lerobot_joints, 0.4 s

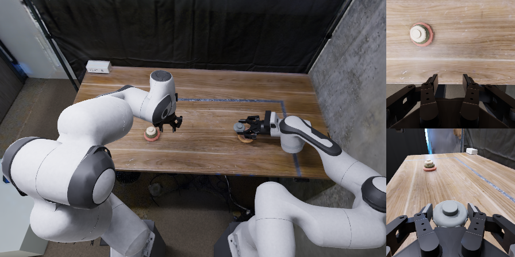R joints -95 80 67 -130 -12 143 -147, 522 -241 91, 24 90 -36, 97 -25 0, 59. L joints -37 -13 20 -145 6 132 -67, 418 119 216, -1 0 -100, 0 -100 0, 43. Camera -157 15 1114, 54 -1 -84, 2 -100 2
{"right_j1.pos": -94.8, "right_j2.pos": 80.4, "right_j3.pos": 66.9, "right_j4.pos": -130.0, "right_j5.pos": -11.8, "right_j6.pos": 142.7, "right_j7.pos": -147.0, "right_grip.pos": 70, "left_j1.pos": -37.3, "left_j2.pos": -12.8, "left_j3.pos": 19.8, "left_j4.pos": -145.0, "left_j5.pos": 6.0, "left_j6.pos": 132.3, "left_j7.pos": -66.7, "left_grip.pos": 51}

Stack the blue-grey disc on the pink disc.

{"right_j1.pos": -97.8, "right_j2.pos": 80.3, "right_j3.pos": 66.7, "right_j4.pos": -127.9, "right_j5.pos": -12.6, "right_j6.pos": 140.1, "right_j7.pos": -146.9, "right_grip.pos": 23, "left_j1.pos": -35.5, "left_j2.pos": -18.0, "left_j3.pos": 19.9, "left_j4.pos": -147.9, "left_j5.pos": 8.2, "left_j6.pos": 130.4, "left_j7.pos": -66.9, "left_grip.pos": 51}
